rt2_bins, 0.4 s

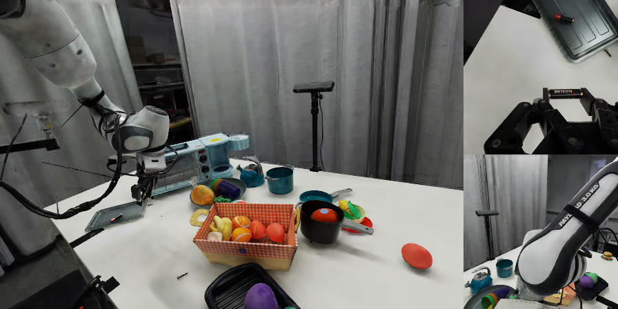R 442 278 118, -19 41 -89, 89 46 2, 50. Camera 174 -476 471, 67 67 -31, 66 -73 -15

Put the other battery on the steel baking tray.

0 119 194 97 129 128 127 226
